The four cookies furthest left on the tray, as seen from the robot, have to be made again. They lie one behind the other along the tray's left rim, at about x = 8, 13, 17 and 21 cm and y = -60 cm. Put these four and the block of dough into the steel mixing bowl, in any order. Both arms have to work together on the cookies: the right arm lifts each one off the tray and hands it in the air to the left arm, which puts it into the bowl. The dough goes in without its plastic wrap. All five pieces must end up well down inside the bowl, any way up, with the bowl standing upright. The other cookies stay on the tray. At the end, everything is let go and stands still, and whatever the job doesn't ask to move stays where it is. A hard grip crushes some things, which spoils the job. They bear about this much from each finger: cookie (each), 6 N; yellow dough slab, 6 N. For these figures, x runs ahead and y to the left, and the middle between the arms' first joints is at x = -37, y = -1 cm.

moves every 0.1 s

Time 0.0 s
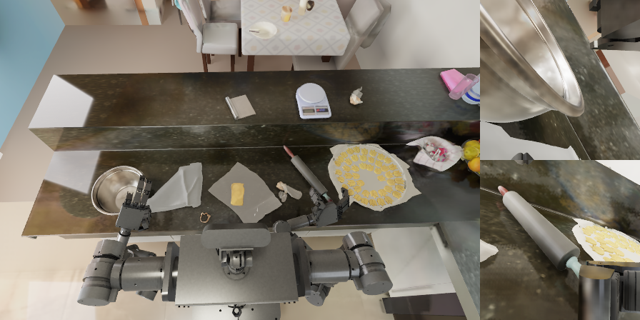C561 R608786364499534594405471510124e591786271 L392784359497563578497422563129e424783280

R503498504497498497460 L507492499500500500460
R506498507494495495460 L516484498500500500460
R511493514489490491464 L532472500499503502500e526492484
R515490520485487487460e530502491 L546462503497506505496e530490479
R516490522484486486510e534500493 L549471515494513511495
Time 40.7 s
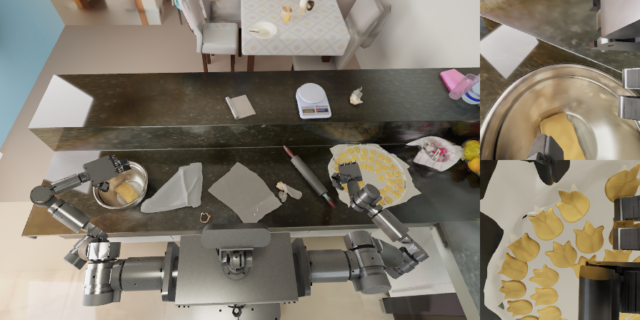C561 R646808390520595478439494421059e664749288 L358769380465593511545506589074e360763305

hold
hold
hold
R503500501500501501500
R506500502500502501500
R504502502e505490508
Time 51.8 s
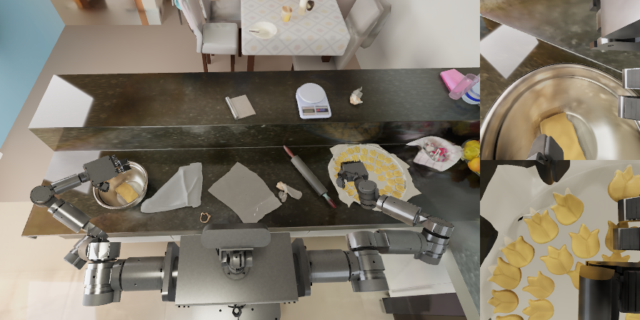C561 R646805391500598478442483420061e672718301 L358769380465593511545506589074e360763305

R499492499500500508500
R497493499500499507500
R498496499500500504500
hold
hold
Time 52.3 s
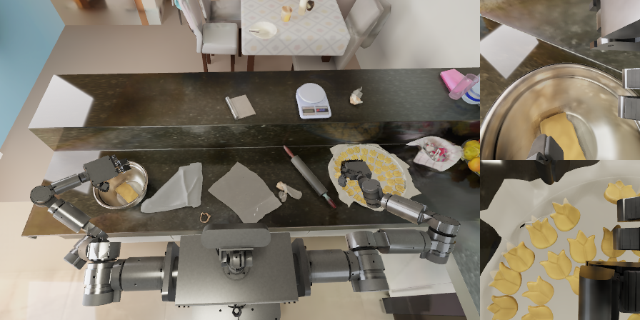C561 R645803391492597479444478420061e673713301 L358769380465593511545506589074e360763305

hold
hold
R497500500500507500500
R495500500500514500500
R491499501500521501500
R489500502500526500500
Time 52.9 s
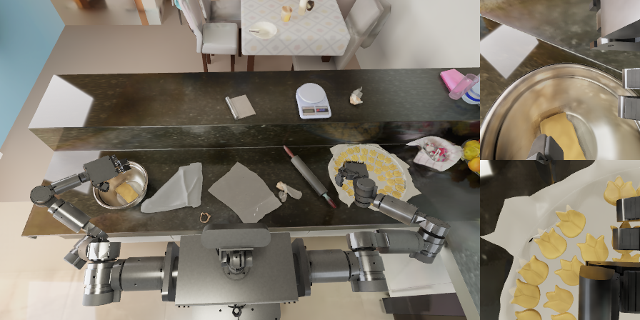C561 R643804390488597480426478436060e670724303 L358769380465593511545506589074e360763305

R489500502500527500500
R488499504500526501500e472546526
R491500504500519501500e476531521
R494499503500512500500
R498499501500506500500
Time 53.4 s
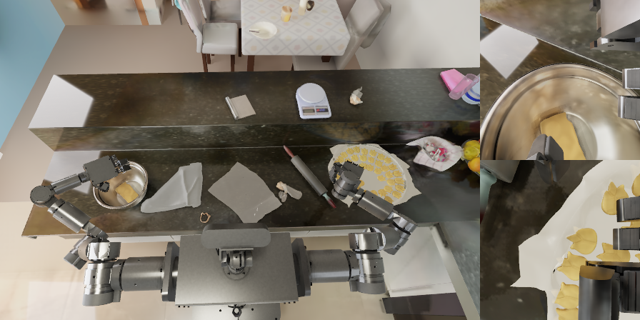C561 R638803392480597486409476466060e660743312 L358769380465593511545506589074e360763305

hold
hold
hold
R505502500498492496500
R510503500497484492500
R513503500497481490500
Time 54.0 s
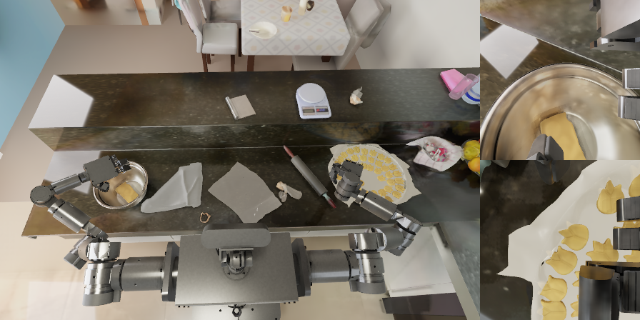C561 R641804392490598482414483453060e662739310 L358769380465593511545506589074e360763305

R513505499497479490500
R514505499496479490500
R514504500496479490500
R512503500497481491500
R511503500497483491500
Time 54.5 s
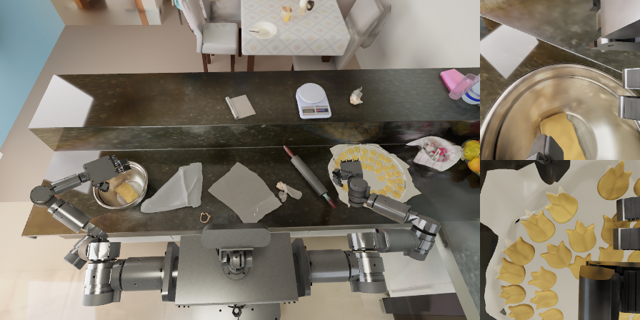C561 R646806393516596478436493424060e669727305 L358769380465593511545506589074e360763305

R506506500498491495500
R502508500
R500507500
R500506499
R496504497500499500500
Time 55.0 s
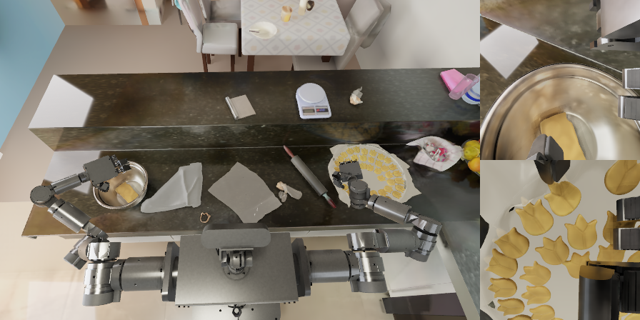C561 R648809392521595478439495421060e669727305 L358769380465593511545506589074e360763305

R492501496500498500500
R495500498
hold
hold
hold
R499502500
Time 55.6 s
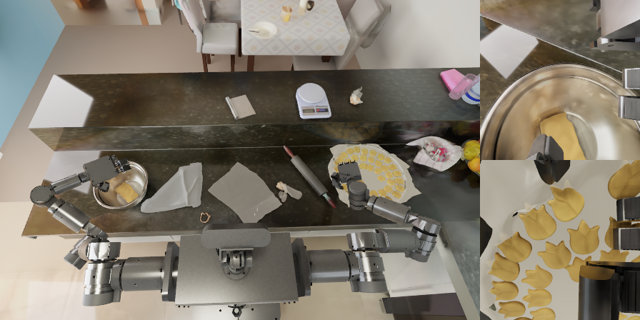C561 R646810392521595478440495420060e669727305 L358769380465593511545506589074e360763305

R499503500
hold
hold
hold
hold
R501492500499500513500
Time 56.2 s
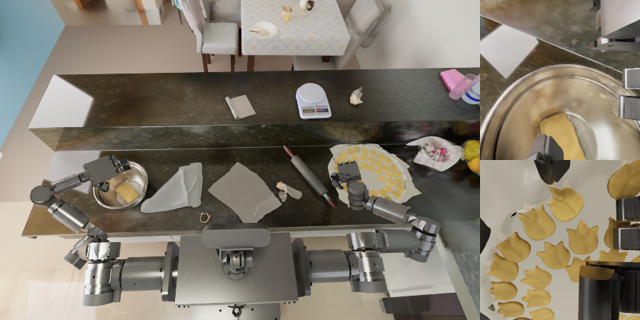C561 R646809392517596478441492420061e670726304 L358769380465593511545506589074e360763305

R504484501498501526500
R502483500497500523500
R499484499497500517500
R495488499498500513500
R493490499499499509500
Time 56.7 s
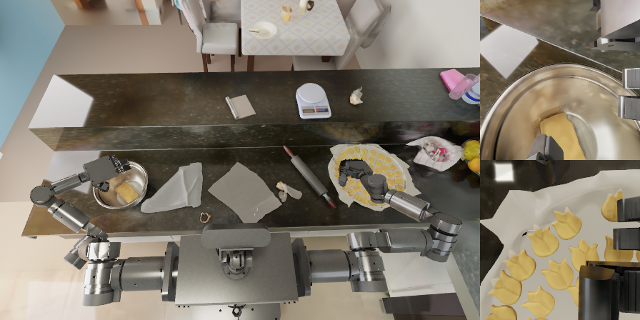C561 R644802391481594472448466421061e673710301 L358769380465593511545506589074e360763305

R496493499500500504500
R497497499
R498499500
hold
hold
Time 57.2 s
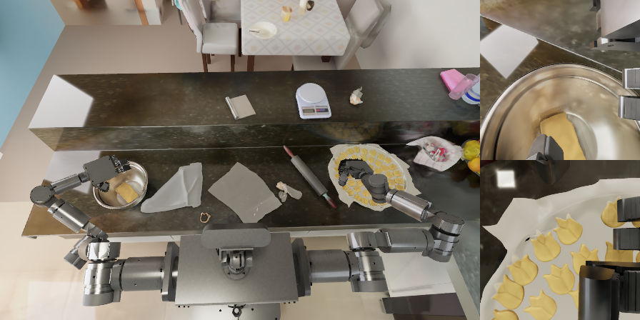C561 R643801391478594472449465422061e673710301 L358769380465593511545506589074e360763305

hold
R503502507505502496483
R505506513510504493483
R505509515513504491500
R505509516514505490500
R505509516515506490500
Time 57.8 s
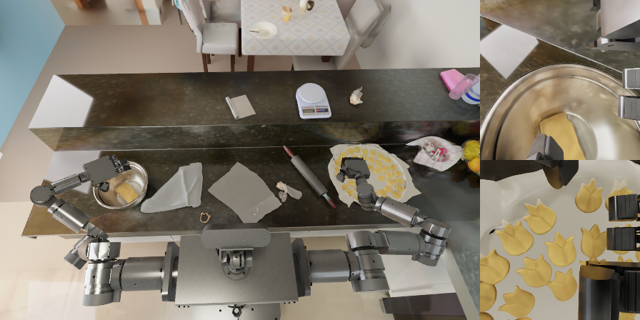C561 R645804399491600495439491421043e671724300 L358769380465593511545506589074e360763305

R505509516515506491500
R505509517514505491500
R505509517514505491500
R504508516514505491500
R503508514513505492500
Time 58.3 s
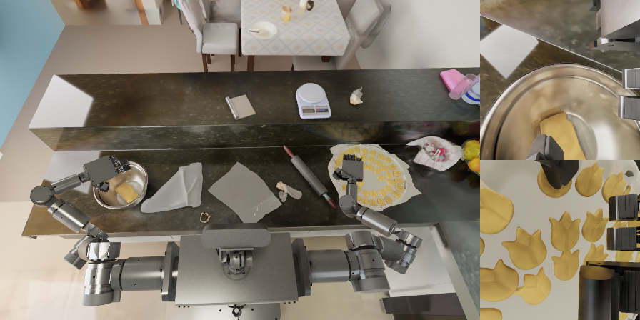C561 R649809407509597522432522430043e663749298 L358769380465593511545506589074e360763305

R501508507506503496500
R499506502
R500504501
R500503500
R503502498
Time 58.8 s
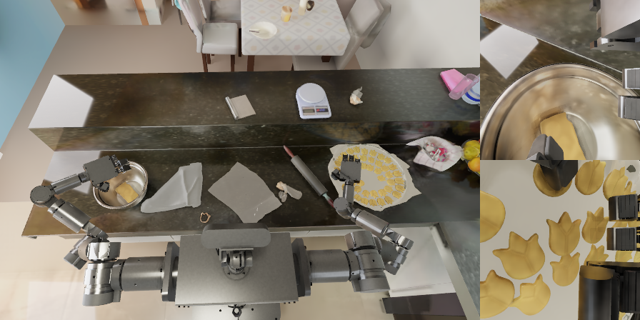C561 R649811409511596525432526432042e659755297 L358769380465593511545506589074e360763305

R506501496
R507500495
R507500495
R504498498
R501496500
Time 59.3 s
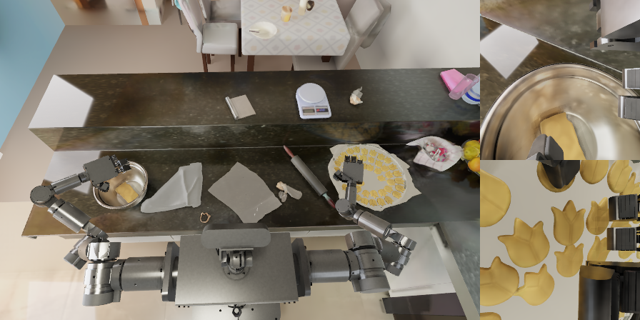C561 R651811407511596525432526432043e661753297 L358769380465593511545506589074e360763305

R501493500
R501488500
R498491497495499498500
R497495494490497496500
R496498493487496495500
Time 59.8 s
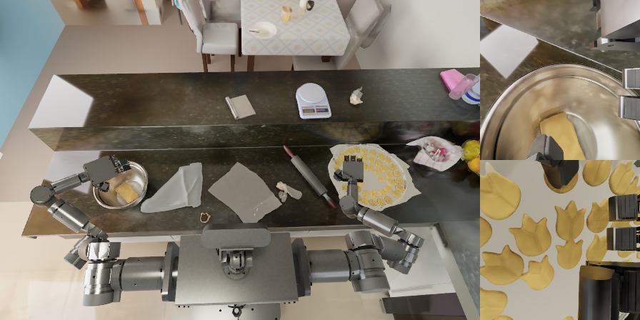C561 R650808405516598515435522427043e664746298 L358769380465593511545506589074e360763305

R496499493486496494500
R496501493487496495500
R496504494488497496500
R498506497493499498500
R499505500
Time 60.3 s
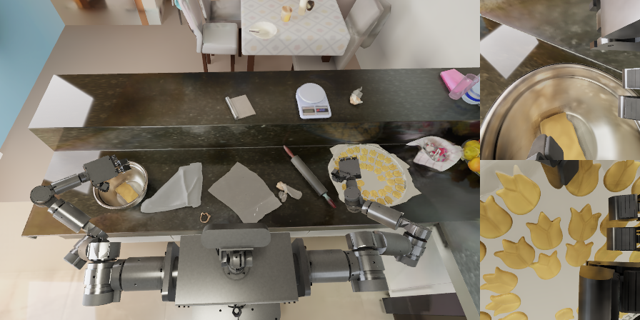C561 R649809402523597497440512421043e667738302 L358769380465593511545506589074e360763305

R500503500
hold
hold
hold
R499501500499503501500
R498502501498507501500
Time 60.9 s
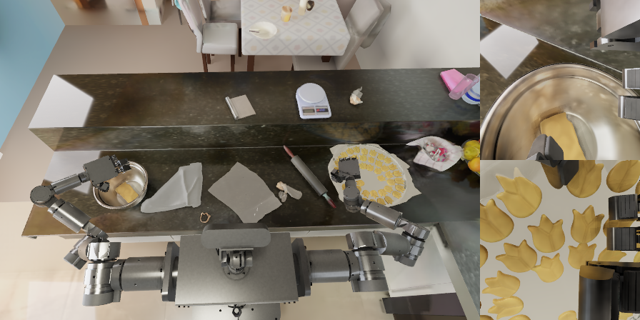C561 R648810402523597495438511423043e666740303 L358769380465593511545506589074e360763305

R496502501498508501500
R495502501499508501500
R497503501500505501500
R499504501
R500504500
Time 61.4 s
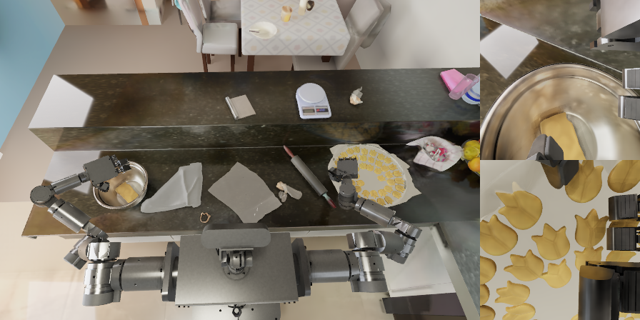C561 R648812402522597492431510428043e662744305 L358769380465593511545506589074e360763305

R500504499
R499504499
R500504500
R500503500
R499503499
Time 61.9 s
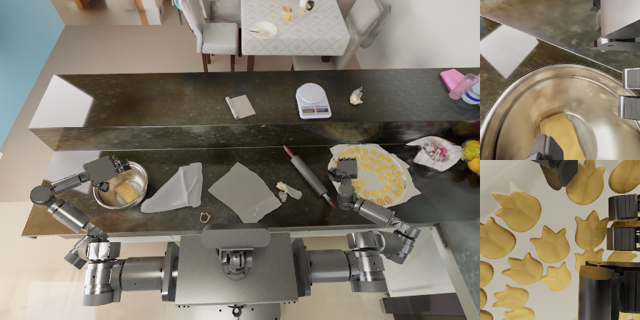C561 R647813403522597493431510429043e662745305 L358769380465593511545506589074e360763305

R499502499
hold
hold
hold
R501501501500500500492
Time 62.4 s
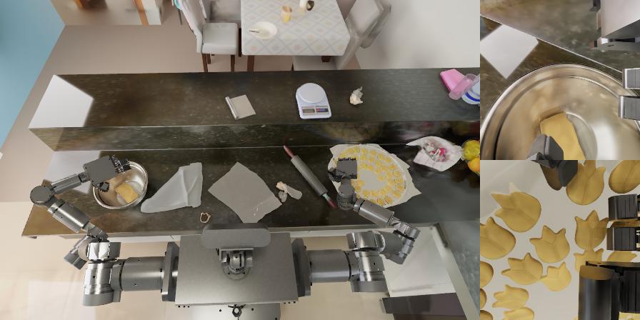C561 R648813403522597493431511429038e662745305 L358769380465593511545506589074e360763305

R501502501500500500492
hold
hold
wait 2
R501500500500500500493
R500501500500500500493
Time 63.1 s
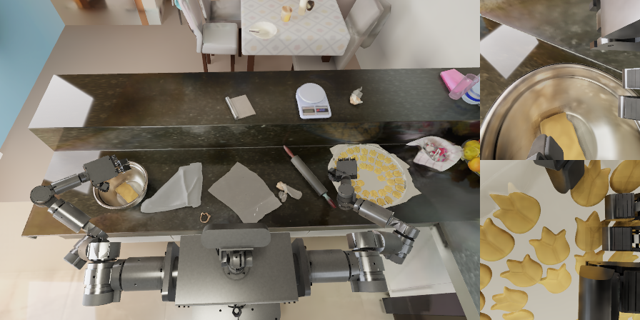C561 R647814403522597493431510429028e662746305 L358769380465593511545506589074e360763305

hold
hold
hold
hold
R500500499502500498500
R500499499504500497500
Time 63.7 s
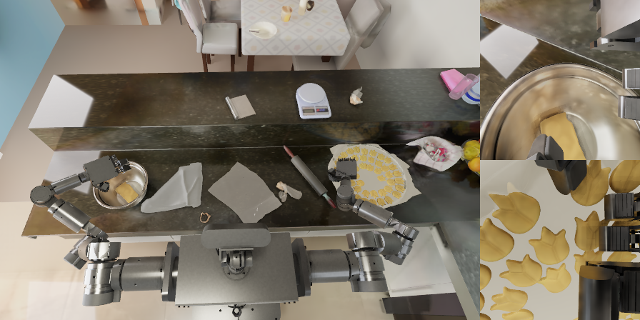C561 R648813403523597495431513429027e661747305 L358769380465593511545506589074e360763305

R500499499505500495500
R499498499507499492500
R499497499507499491500
R500496499506499490500
R500497499506498490500
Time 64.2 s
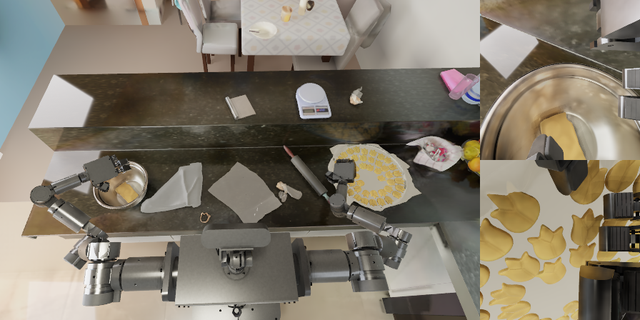C561 R647812402537593507435531430025e658753303 L358769380465593511545506589074e360763305

R501497499505498491500
R501498499502500495500
hold
hold
hold
hold
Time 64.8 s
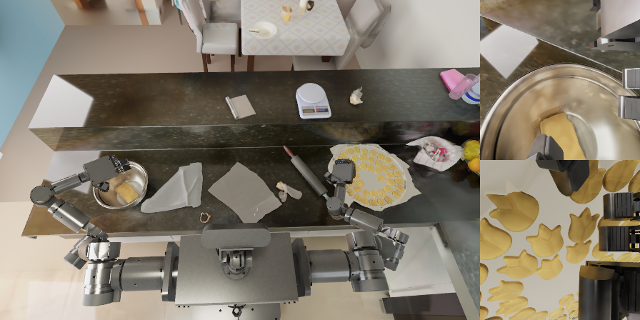C561 R647812402541591510437536431024e657755302 L358769380465593511545506589074e360763305

R500493500501500499519
R500486500501500499519
R501488505503496506510
R503492511505491512500
R505496513506489513500
